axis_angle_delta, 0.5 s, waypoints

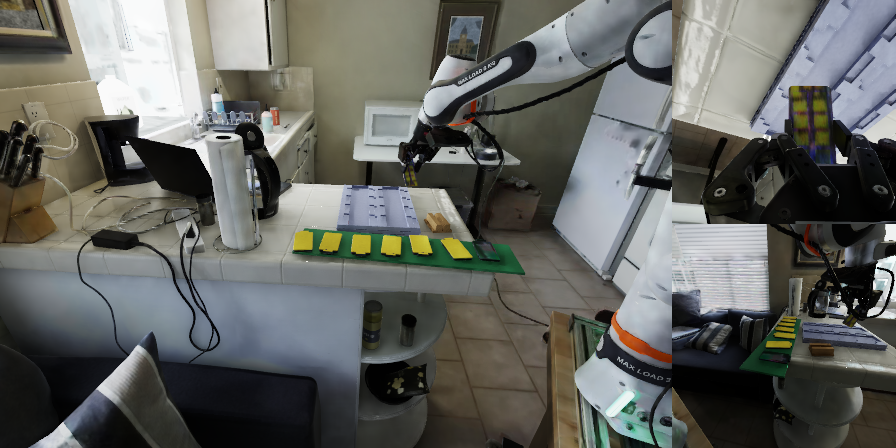R 605 -281 141, 35 -12 -93, 52 85 8, 48. Camera 225 698 460, 50 -74 -45, -83 -56 1

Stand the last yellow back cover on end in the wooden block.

position: -5.1 3.1 0.2; rotation: -0.10 -0.42 0.90 29.1; gripper: 0.8
